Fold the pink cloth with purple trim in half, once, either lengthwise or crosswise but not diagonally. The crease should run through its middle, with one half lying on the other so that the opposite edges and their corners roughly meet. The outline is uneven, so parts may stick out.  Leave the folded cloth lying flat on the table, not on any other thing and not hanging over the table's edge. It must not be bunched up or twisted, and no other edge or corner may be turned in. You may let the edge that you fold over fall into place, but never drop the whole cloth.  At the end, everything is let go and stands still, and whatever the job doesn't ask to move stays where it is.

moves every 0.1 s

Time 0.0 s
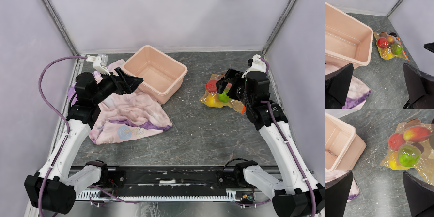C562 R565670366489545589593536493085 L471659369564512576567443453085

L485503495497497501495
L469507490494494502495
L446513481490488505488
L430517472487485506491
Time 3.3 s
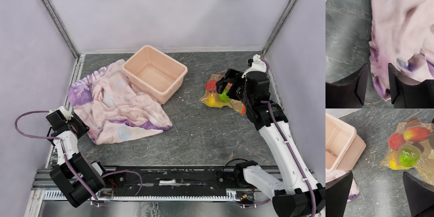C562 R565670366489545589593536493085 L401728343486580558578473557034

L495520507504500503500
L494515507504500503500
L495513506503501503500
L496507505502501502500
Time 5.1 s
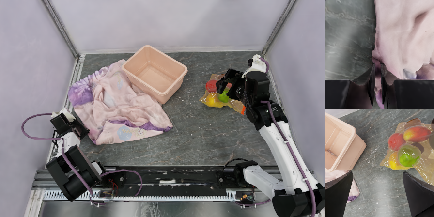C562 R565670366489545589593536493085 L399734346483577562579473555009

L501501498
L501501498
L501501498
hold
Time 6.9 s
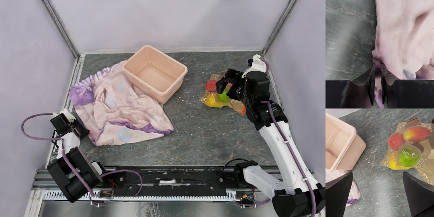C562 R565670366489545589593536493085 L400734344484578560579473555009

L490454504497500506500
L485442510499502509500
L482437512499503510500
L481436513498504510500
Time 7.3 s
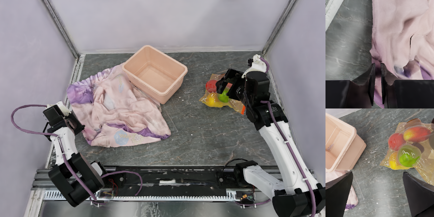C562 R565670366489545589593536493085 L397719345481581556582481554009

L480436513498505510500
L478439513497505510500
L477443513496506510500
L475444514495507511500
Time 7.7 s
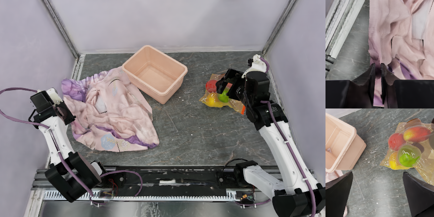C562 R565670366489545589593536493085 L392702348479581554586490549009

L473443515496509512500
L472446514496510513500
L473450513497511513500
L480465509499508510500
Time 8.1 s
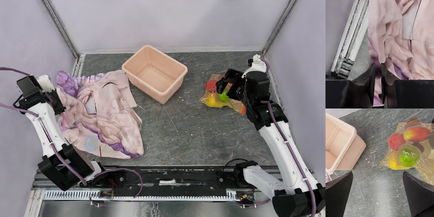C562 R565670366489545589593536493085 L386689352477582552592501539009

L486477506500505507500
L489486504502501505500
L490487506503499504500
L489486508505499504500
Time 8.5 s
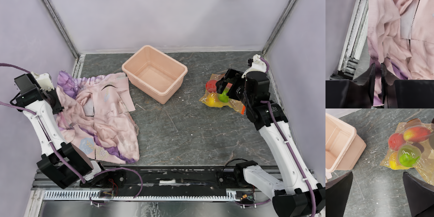C562 R565670366489545589593536493085 L386688351478584550594504535009

L489485509505498504500
L490486509505498504500
L492489509504499503500
L494493506503499502500
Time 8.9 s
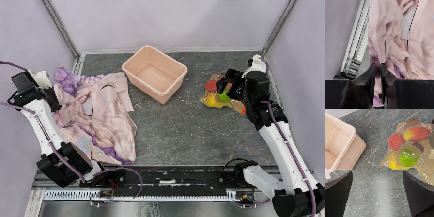C562 R565670366489545589593536493085 L384685352476582552593505536009

L496496505503499502500
L497497504502499502500
L498498503
L499499502
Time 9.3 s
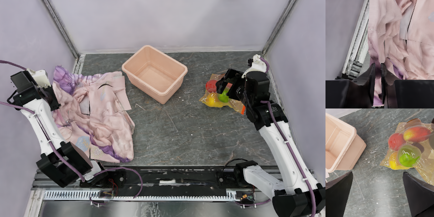C562 R565670366489545589593536493085 L383684353474581553593506536009

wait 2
L502501500
L502501499
L502501499
L502501499
L502501499
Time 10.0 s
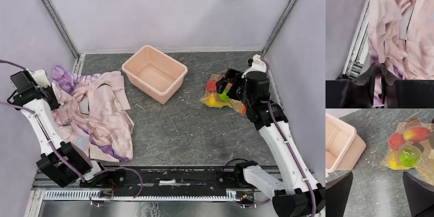C562 R565670366489545589593536493085 L382684353474581553593506537009

L501501499
hold
L511498501499500501500
L521496504499501503500
L538495508497501508500
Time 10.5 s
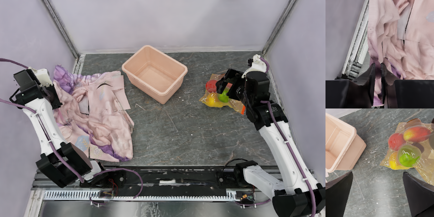C562 R565670366489545589593536493085 L386684355473580553593508536009

L549494510495502512500
L555499509493501517500
L553505507491499520500
L549512503489496523500
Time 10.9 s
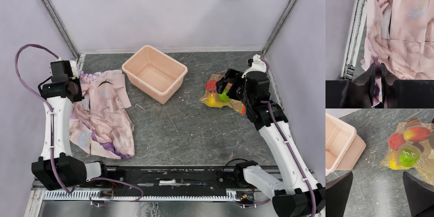C562 R565670366489545589593536493085 L407681362466576555594523526009

L545514501488495525500
L542519502487494526500
L541519503488494527500
L540515504491494526500
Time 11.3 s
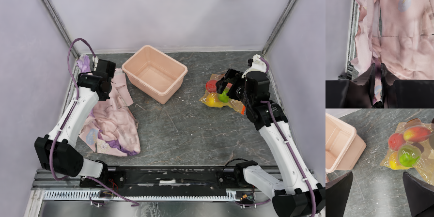C562 R565670366489545589593536493085 L426687366453573549588544519009

L540511505494495524500
L538513505496495519500
L538517505497495514500
L535525503500495503500
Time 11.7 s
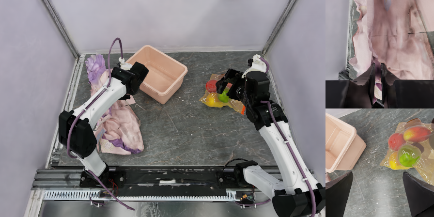C562 R565670366489545589593536493085 L444694371444568547581555518009

L533531504502496494500
L522537502504497486500
L516545502504499479500
L509550500502501480500
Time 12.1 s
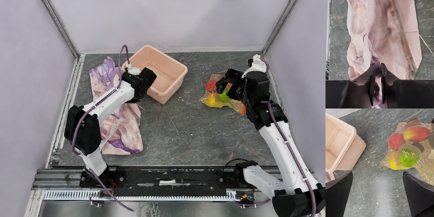C562 R565670366489545589593536493085 L452706372452572549587544522009

L507543501504502479500
L506533504504502484500
L507533504502502489500
L506528501498502494500
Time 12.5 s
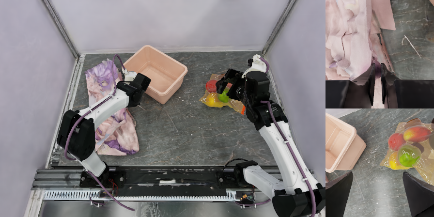C562 R565670366489545589593536493085 L453713373463575555593528524009

L503524498496502497500
L500521496495501499500
L498519494494501500500
L497519494494501500500
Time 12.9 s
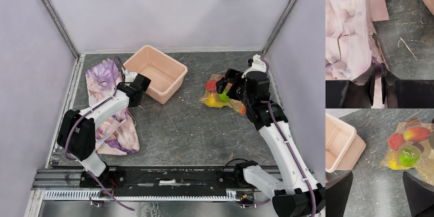C562 R565670366489545589593536493085 L454714374465575557594526524009

L497518493493501500500
L497517493493501501500
L496515492493501502500
L495512491494500503500
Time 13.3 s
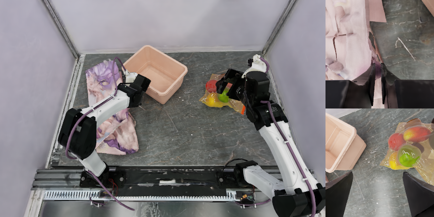C562 R565670366489545589593536493085 L455717375467576556594524522009

L494508491495500503500
L494505492496500502500
L495502493497500502500
L496501494497499502500
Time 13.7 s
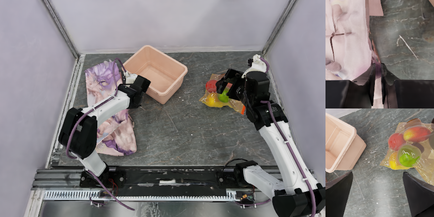C562 R565670366489545589593536493085 L454718374467577554594526521009

L497500496
L498499497
L500498499
L501497501
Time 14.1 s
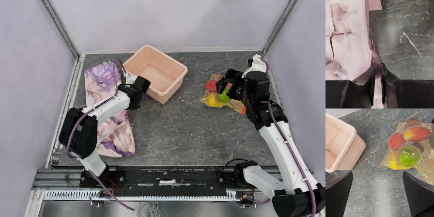C562 R565670366489545589593536493085 L454719372465578552594528521009

L501497502
L502497503
L502496504
L502496504
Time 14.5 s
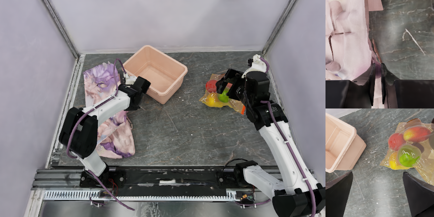C562 R565670366489545589593536493085 L453720371464579550593529520009

L503495506504500498500
L504494507504500498500
L504494507504500498500
L505494507504500498514
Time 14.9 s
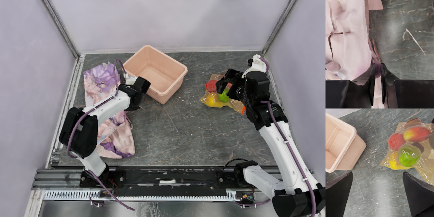C562 R565670366489545589593536493085 L453720371464579550593529521010

L506494507504500498509
L507494507504500499512
L508493508504501499500
L506477508507502498508
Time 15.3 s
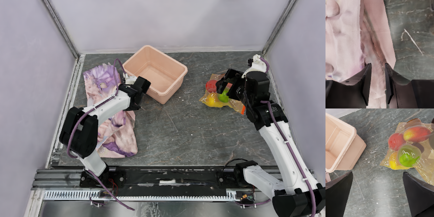C562 R565670366489545589593536493085 L454720371465579550594527522024

L504461507509503497505
L497437503514503495512
L491415499519504494509
L479403492523505493515
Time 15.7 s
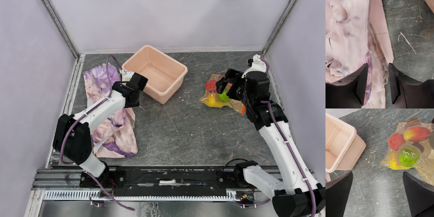C562 R565670366489545589593536493085 L453707371470576558595519524037

L468404487523505493510
L456418480520505495511
L451432476518506496505
L454451476514507498500
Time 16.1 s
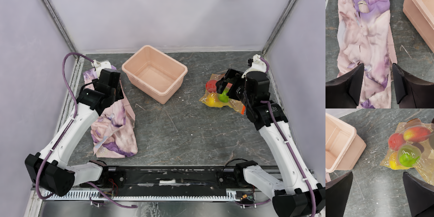C562 R565670366489545589593536493085 L440680366477563575596502528048

L459466477511508500500
L478484486505508502500
L493496494502508504500
L503502500500508504500
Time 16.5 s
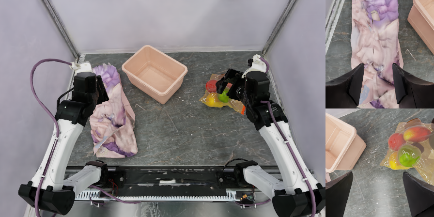C562 R565670366489545589593536493085 L431673361480558579596498527048

L504504501500506504500
L502502502500505504500
L502501502501504504500
L501499502501503503500
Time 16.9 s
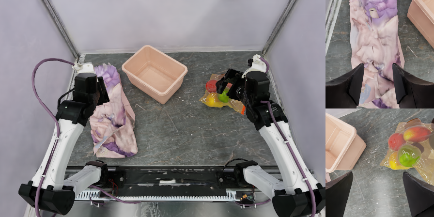C562 R565670366489545589593536493085 L431675361481559578597500523048

L501498502502502502500
L501496503503501501500
L501496502
L501496501
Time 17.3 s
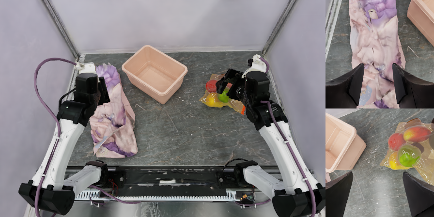C562 R565670366489545589593536493085 L432675361482558579598501521048

L500496500
L499497499
L498498499
hold
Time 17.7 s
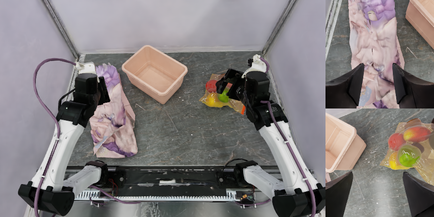C562 R565670366489545589593536493085 L432674361482557580598501521048

hold
hold
hold
hold
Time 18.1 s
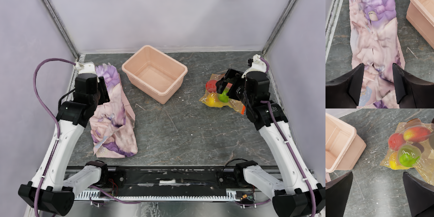C562 R565670366489545589593536493085 L431674361482557580598501521048

hold
hold
hold
hold
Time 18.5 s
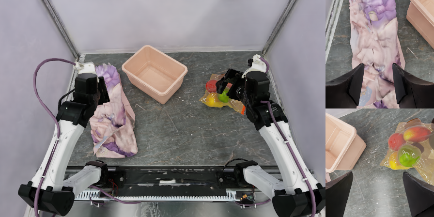C562 R565670366489545589593536493085 L431674361482557580598501521048

hold
hold
hold
hold
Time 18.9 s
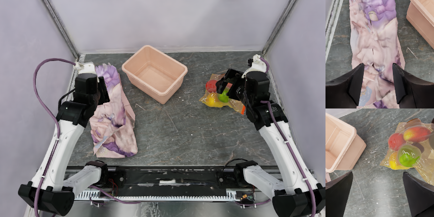C562 R565670366489545589593536493085 L431674361482557580598501521048

hold
hold
hold
hold
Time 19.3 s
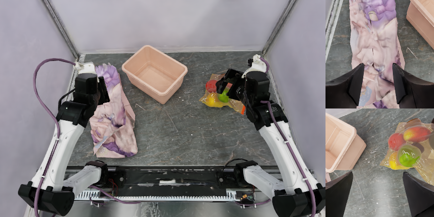C562 R565670366489545589593536493085 L431674361482557580598501522048

done
